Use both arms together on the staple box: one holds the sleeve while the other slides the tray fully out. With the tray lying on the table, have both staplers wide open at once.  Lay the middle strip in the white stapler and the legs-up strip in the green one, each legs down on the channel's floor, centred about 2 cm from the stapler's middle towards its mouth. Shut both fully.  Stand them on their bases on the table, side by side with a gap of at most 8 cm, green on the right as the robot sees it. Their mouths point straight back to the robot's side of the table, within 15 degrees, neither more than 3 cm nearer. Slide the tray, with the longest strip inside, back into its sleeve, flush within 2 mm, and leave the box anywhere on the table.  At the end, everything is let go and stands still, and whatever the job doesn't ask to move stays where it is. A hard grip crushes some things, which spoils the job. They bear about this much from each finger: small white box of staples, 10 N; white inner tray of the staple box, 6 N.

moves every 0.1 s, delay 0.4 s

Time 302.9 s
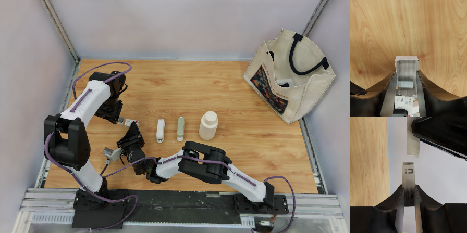C560 R452714362456503590497400501015 L434714366465594504514502599027

hold
L500501498
L500501497500498500500
L500501497
L500501497
L500501497
L499501497
L499501497
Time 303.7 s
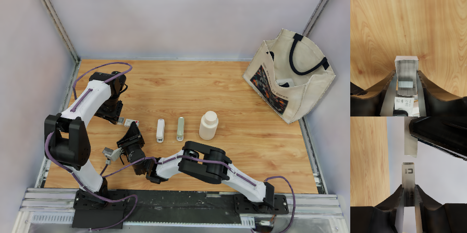C560 R452714362456502590497400501015 L434715366465594503514502599027

L499501498
L500500499
hold
hold
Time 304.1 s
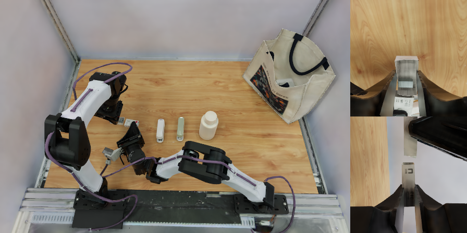C560 R452714362456502590497400501015 L434715366465594503513502599027

hold
L500498500
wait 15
L504500500500501500500
L507500500500502500500
L508500500500503500500
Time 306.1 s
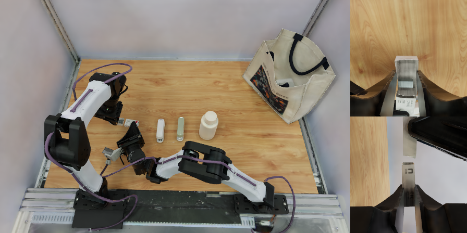C560 R452714362456502590497400501015 L434715365465594502513502599027

L509500500500503500500
L508500500500503500500
L508500500
L505500501
L503500501
hold
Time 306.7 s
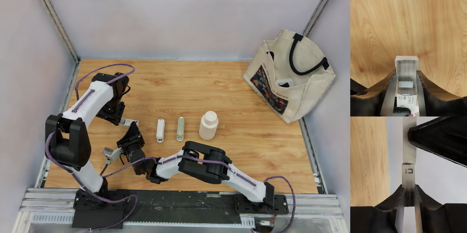C560 R452714362456502590497400501015 L436715365465594503516503599027

hold
hold
hold
hold
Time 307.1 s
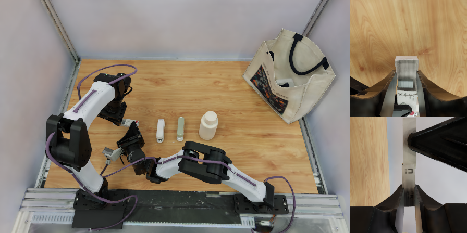C560 R452714362456502590497400501015 L437715365465593504517502599027

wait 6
L501501502
L501502503
L501502503
L501503503
L502503503
L504503502
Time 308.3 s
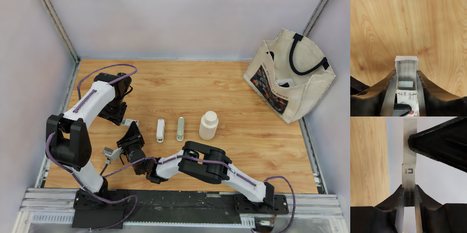C560 R452714362456502590498400501015 L438714365465593504517502598027

L505502502
L506502502
L506502500
L506502499
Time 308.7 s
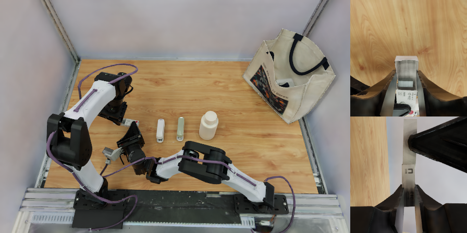C560 R453714362456502590498400501015 L438715365464593503517503598027

L505502499
L503502500
L502502500
L502502500
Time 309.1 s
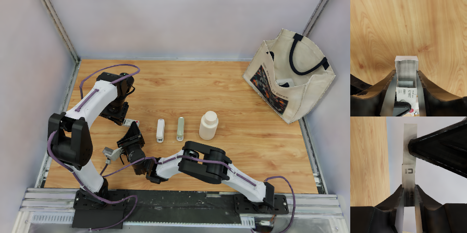C560 R453714362456502590497400501015 L440715365464593504518503598027

L502502500
L502502500
L502502500
L502502500
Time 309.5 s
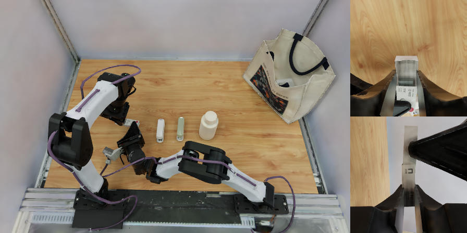C560 R453714362457502590497400501015 L440714365464593504517503598027

L502502500
L502502500
L502502500
L502502500
L502502499
L501502499
L501502499
L501502498
L501502498
L500502498
L500501499
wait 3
L500502499
L500503499
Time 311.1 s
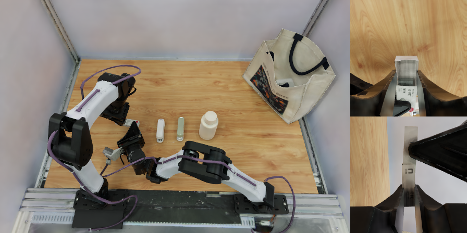C560 R453714362456503590497400501015 L440715365464593504517503599027

L501503498
L502503498
R500498500 L502502498
R500497500 L502501498
R500497500 L502501498
R500497500 L502501498
R500497500 L502501499
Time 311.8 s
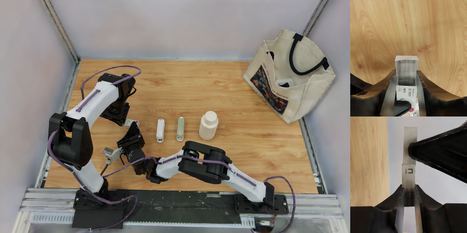C560 R453715362456503590496400502015 L440716364464593504517503599027

R500497500 L502500499
R500497500
R500498500
R500498500
R500498500
R500498500
R500498500
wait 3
L499500500
L498499500
L498499500
L498499500
L498499501500501500517
L498499500500501500517
L496499501501501501513
R503504500499502497500 L493498501
R504506501499502496500 L492498501501501503500
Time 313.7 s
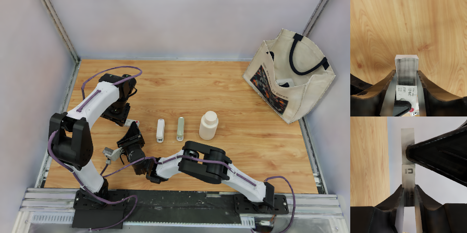C560 R452714362456502590497400501015 L441716364465594504517503598031

R504507501499502496500 L492498500501500503500
R503506501499502496500 L493498500501500503500
R503506500499502496500 L486499502500501500500
R503506500499502496500 L479499505500502496500
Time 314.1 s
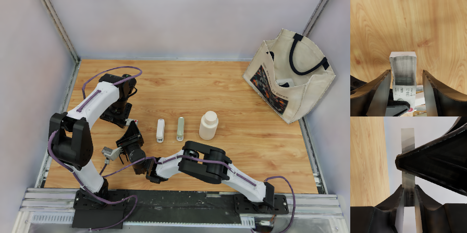C560 R452713362454500589501400500015 L442716364467594504518502598044

R502504500 L475499507499502493500
R502502500 L478499507499502491500
L487499506499504491500
L496499504500504492500
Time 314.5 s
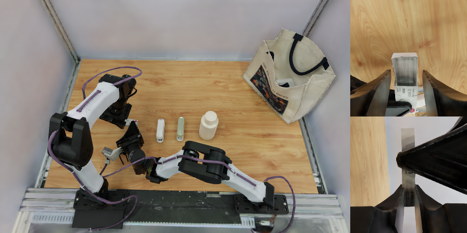C560 R452714362455502589498400501015 L439717364467594503519504598044

L498499503500503493500
L498499503500502493500
L496499503500502493500
L495499504500501493500
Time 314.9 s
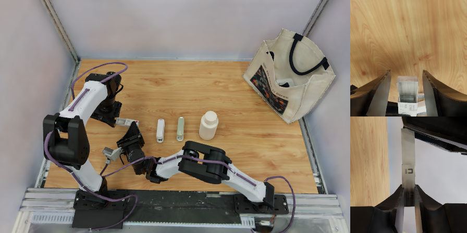C560 R453714362456503590496400502015 L432717366471596502519504598044

L496499504500501492500
L497499504501501493500
L500499504501501494500
L503499504501501495500
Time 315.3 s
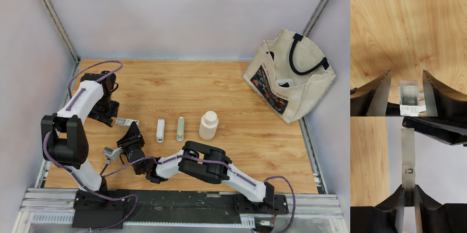C560 R453714362456503590496400502015 L429717366475597501522505598044

L504499504501500496500
L504499504501500496500
L503499504501499497500
L503499504501499497500
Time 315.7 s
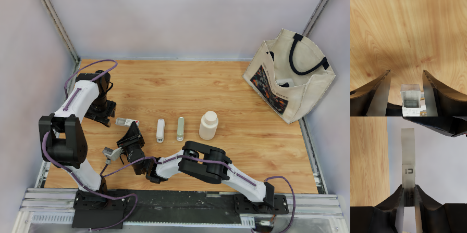C560 R453714362456503590496400502015 L428717366478597500523505597044

L503499504501499497500
L502499504
L501499503
L501499503
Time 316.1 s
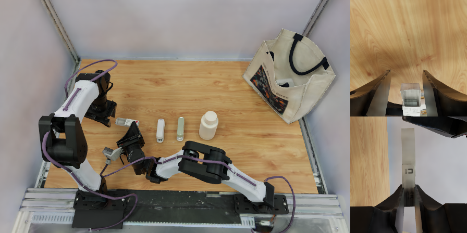C560 R453714362456503590496400502015 L428717366479598500523505597044

L500499503
L500499502
L500499502
hold
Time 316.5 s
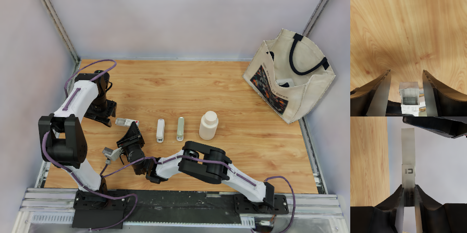C560 R453714362456503590496400502015 L429717366481598500523504597044

hold
hold
hold
hold
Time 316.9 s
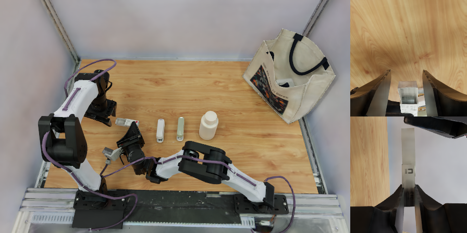C560 R453714362456503590496400502015 L429717367481598501523503597044

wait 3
L499500500500500500474
L499500500500500500474
L499500500500500500480
hold
hold
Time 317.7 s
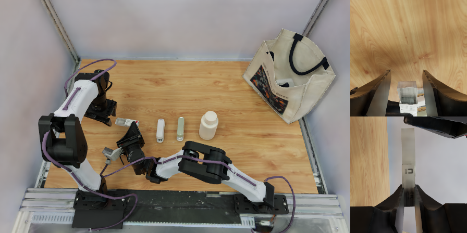C560 R453714362456503590497400502015 L429717367481598501523504597041

hold
hold
L503500499500499500500
L506499499500497500500
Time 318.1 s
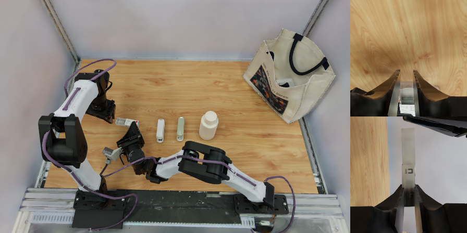C560 R453714362456503590497400501015 L429717367481598501523504597018

L509499498500496501500
L508499499500496501500
L509499499
L510499498
L509500496
L510500495
L510500495
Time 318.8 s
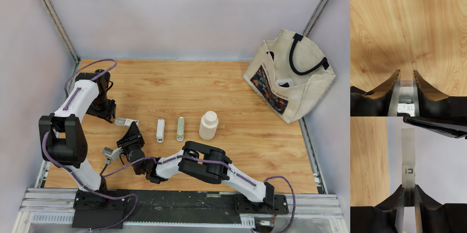C560 R452714362456503590497400501015 L430717367481598501520502598018

L509500494
L510500494
L512500493
L513500492
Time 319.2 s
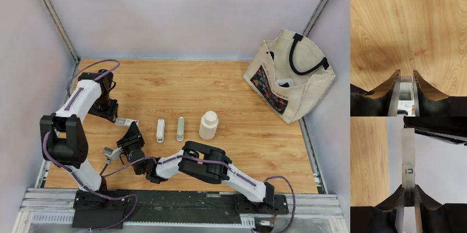C560 R453714362456503590497400501015 L432717368481598502519501598018

L515500492
R498500500 L516500491498500498500
R497500499 L517500490497500498500
R497500499 L519500489497501497500
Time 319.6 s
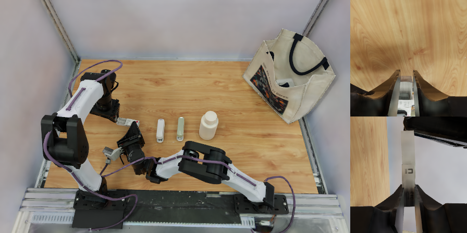C560 R453714362457503590497400502015 L433717368479598503518501598018

R497500499 L522500489497501496500
R497500499 L523500488496501495500
R496500499 L500500500500500500500
R496500499
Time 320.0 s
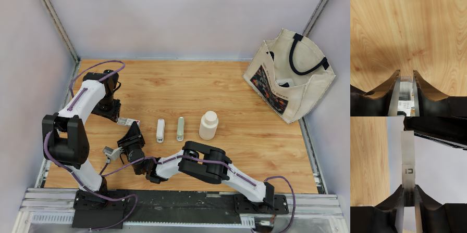C560 R454714362458503591497400502015 L434716368476597504517501598018

R498500500
hold
L502500500
L503500499
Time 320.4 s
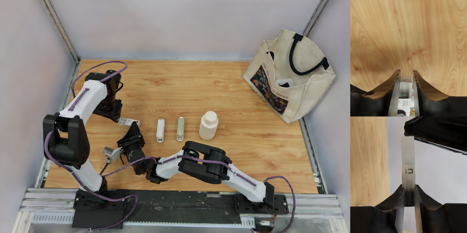C560 R453714362457503590497400502015 L435716368475597504517500598018

L503500500
L500501498498502497500
L497501497496503495500
L497501495496503495500
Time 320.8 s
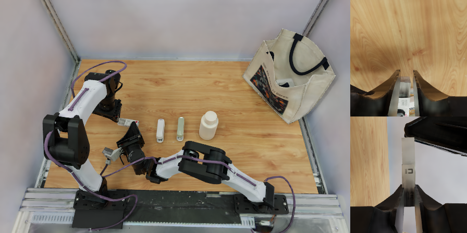C560 R452714362456503590497400502015 L434716368475597504517500598018

L497502492497503496500
R502500501 L499501492498502498500
R502500501 L499501492
R502500501 L499501493
R502500501 L498501493
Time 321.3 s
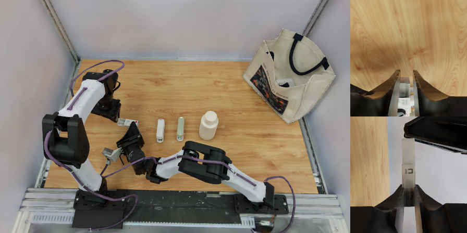C560 R452714362455503589497400502015 L434717368479598503520502598018

L498501493
L498501493
L498501493
L498500494
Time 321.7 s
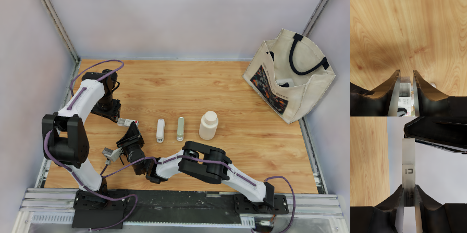C560 R452714362455503589497400502015 L434717368480598502521502598018

L499498497
L499498499
hold
hold
L503500498
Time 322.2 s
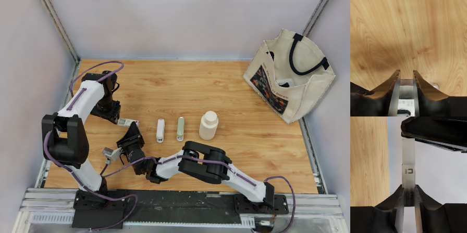C560 R452714362456503590497400502015 L434717366480598501521503598018

L505499498
L508499497
L510498497
L511498497
L513498497
L513499497
L513499497
